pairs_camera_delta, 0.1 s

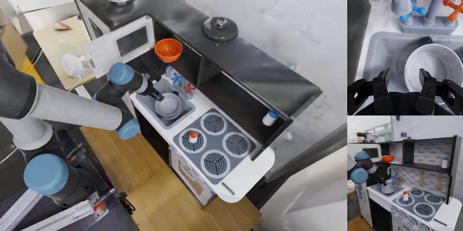R -77 -102 953, 37 15 92, 68 63 -38, 50. Camera 1313, 0 -52 -85

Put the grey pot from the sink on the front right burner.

position x=+4 y=+6 z=+17 rotation rx=+0.0 ry=+0.0 rz=+0.1 grip=-9
